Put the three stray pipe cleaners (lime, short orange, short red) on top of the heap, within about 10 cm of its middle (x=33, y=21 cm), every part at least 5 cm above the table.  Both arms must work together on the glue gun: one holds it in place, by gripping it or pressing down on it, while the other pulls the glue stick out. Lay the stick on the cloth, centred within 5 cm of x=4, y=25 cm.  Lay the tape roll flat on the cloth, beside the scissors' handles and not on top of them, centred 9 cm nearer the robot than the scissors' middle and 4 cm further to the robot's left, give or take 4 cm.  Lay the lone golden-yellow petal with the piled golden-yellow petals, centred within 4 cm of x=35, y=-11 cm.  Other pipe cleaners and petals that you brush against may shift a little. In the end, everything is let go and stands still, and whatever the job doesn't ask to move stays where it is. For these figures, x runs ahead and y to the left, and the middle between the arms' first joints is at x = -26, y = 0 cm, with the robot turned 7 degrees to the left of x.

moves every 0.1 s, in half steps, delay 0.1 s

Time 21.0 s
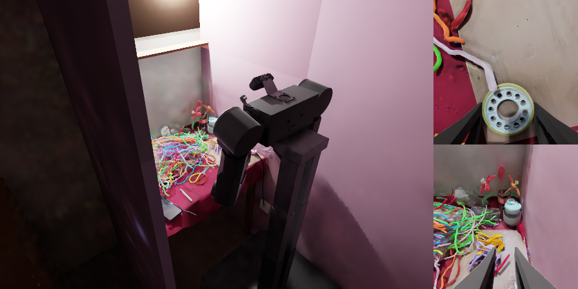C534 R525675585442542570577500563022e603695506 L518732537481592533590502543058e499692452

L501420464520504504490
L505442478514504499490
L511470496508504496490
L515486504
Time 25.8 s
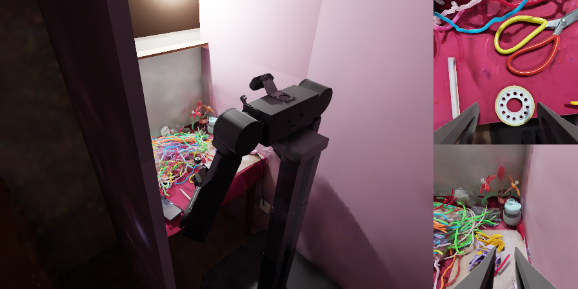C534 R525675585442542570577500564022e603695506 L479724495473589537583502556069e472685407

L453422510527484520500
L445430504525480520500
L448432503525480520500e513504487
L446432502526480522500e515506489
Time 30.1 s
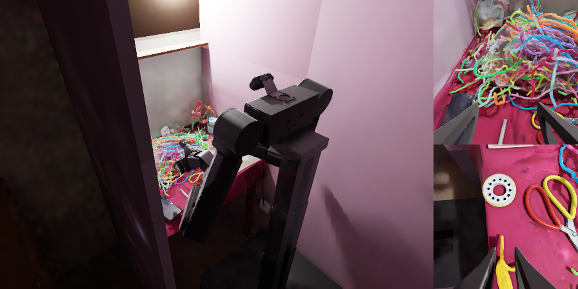C534 R501724510455584470443499582022e596694513 L453693498433554551561502579069e472684405

R503504500
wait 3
R500520497
R499538494
R504544493
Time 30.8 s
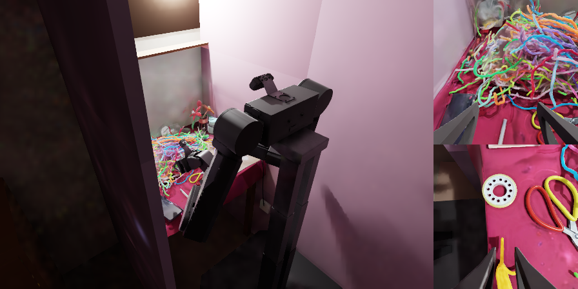C534 R500726510454584470443499582022e595694513 L453693498433554551561502579069e472684405

R505538488
R503530490
R505528491
R505520494
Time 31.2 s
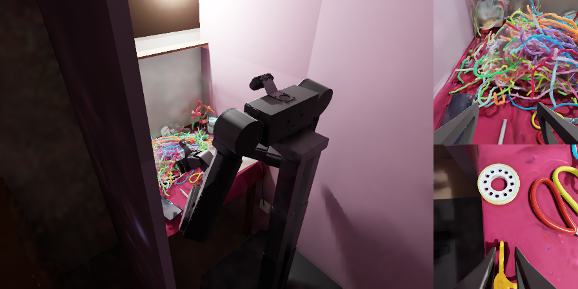C534 R500731509455584470443499582022e595694513 L453693498433554551561502579069e472684405

R505512494
R504506495500502497495
R504504495500502497495
R505504494500502500492
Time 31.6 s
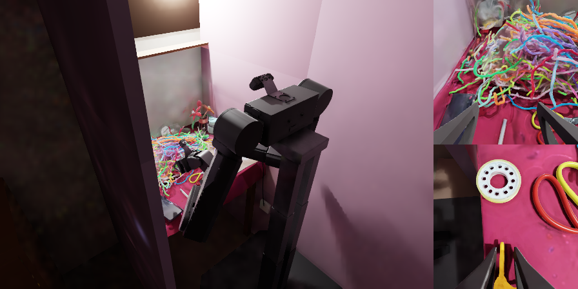C534 R500733509456584470443499582019e595694513 L453693498433554551561502579069e472684405

R504502495500502500493
R503500497500500500494
R498498499500500500495
R498496499500500500495
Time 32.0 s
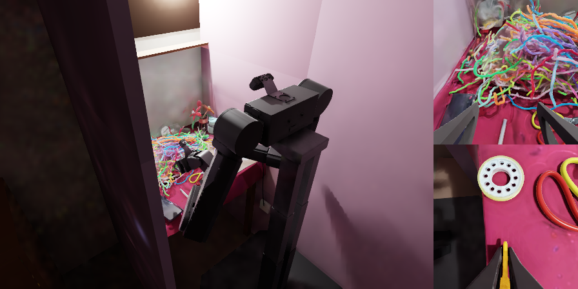C534 R501734509456585470444500583006e596694512 L453693498433554551561502579069e472684405

hold
hold
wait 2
R497488503
R496478505
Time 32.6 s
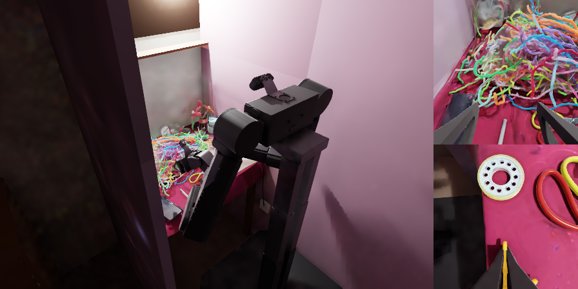C534 R501734509457585470443500582002e596694512 L453693498433554551561502579069e472684405

R491462508
R487446510499502507500
R477432518497502513500
R472426524496502515500
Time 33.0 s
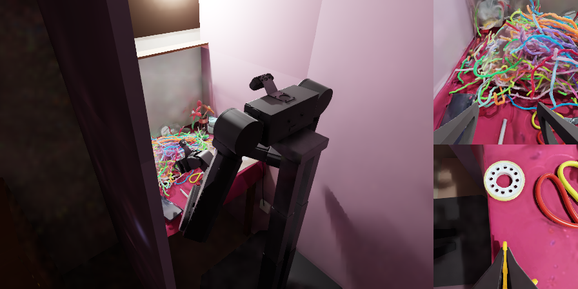C534 R502729509457585468443503582002e596694513 L453693498433554551561502579069e472684405

R477448525501502511500
R483472517505500507500
R492490506
R493492505
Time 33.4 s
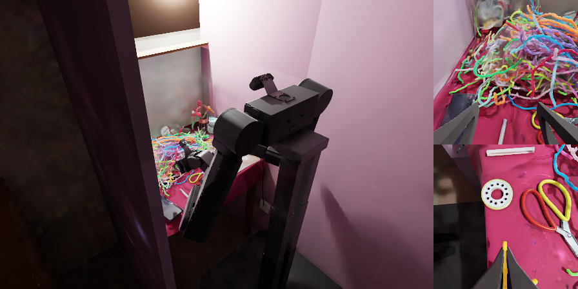C534 R500722511454582467443501582002e595694514 L453693498433554551561502579069e472684405

R492492504
R493492505
R493492502
R493494502
R496496502
hold
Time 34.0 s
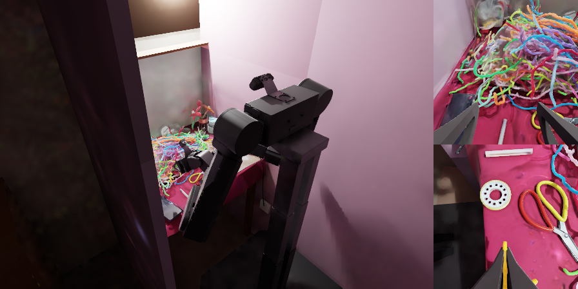C534 R499721512453582468443500582002e594694515 L453693498433554551561502579069e472684405

hold
hold
R495490525499508502500
R491482552499516502500
R487474572499520502500
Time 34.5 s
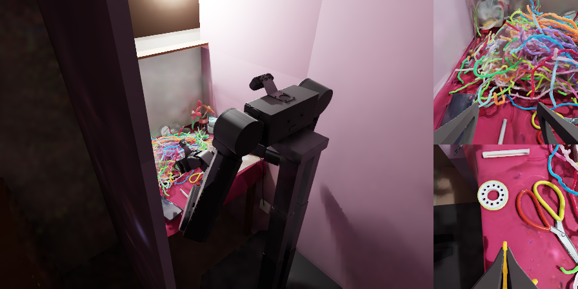C534 R498720514452582469446500584002e594694515 L453693498433554551561502579069e472684405

R490478578500520500500
R494484579500522500500
R503496549498514499500e509488533
R503502552498514496500e511486540
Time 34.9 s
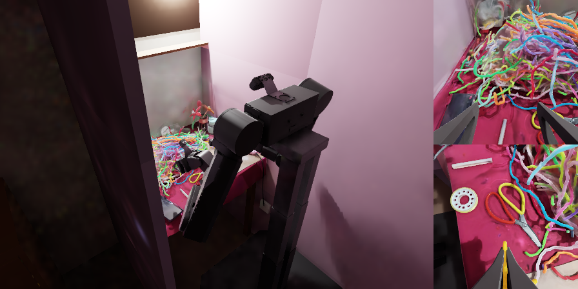C534 R494713527445580476458498591002e591692519 L453693498433554551561502579069e472684405

R508504569501516493500
R502498582498520496500
R505502559498514496500
R510510560498514496500
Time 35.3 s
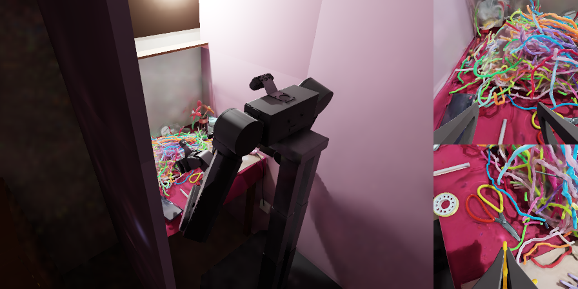C534 R492710537443580481467498594002e590690525 L453693498433554551561502579069e472684405

R508510572498518496500
R506506593499524494500e503480544
R508506569499516494500e508482538
R513514563501512493500
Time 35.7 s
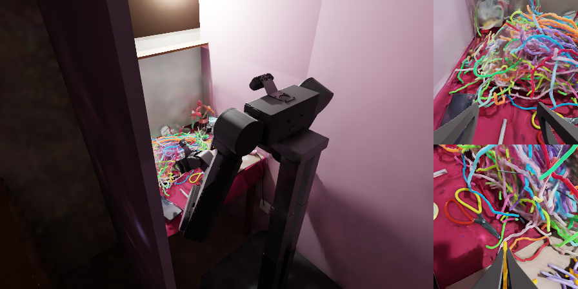C534 R490708549440579487478499598002e589688529 L453693498433554551561502579069e472684405

R507520566498518493500
R505518582498522493500
R506510565499516494500
R507514563499516494500
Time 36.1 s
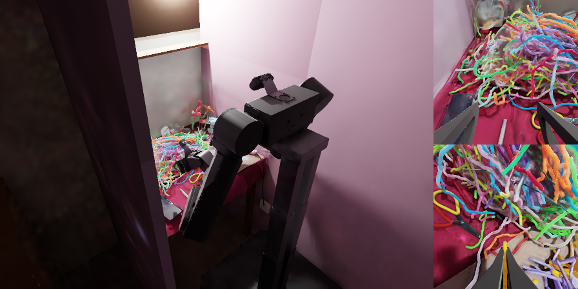C534 R488708560440580493487499599002e587686534 L453693498433554551561502579069e472684405

R509522573498518493500
R507522589498522493500
R509514567499516494500
R513518563497516495500
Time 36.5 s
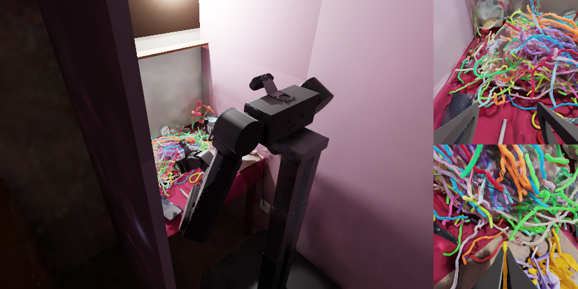C534 R486709572441580500498499600002e583683538 L453693498433554551561502579069e472684405

R512522573497520495500
R511522590498524493500
R512514564498516496500
R514522561498516493500
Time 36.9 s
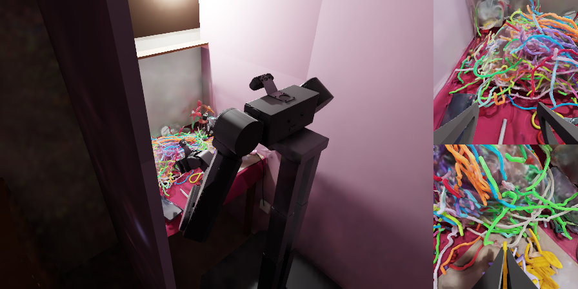C534 R485709583441581506509499600002e580680542 L453693498433554551561502579069e472684405

R514534571498522493500
R512532573497522495500
R511542556496512492500
R513564544496504489500
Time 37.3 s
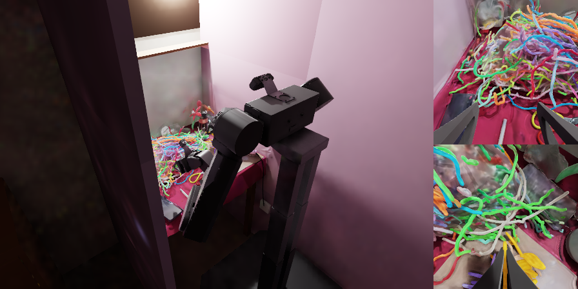C534 R484712595443581513520499598002e576676546 L453693498433554551561502579069e472684405

R517574530493502489500
R523570516493504489500
R525560508495504491500
R520550504496502492500
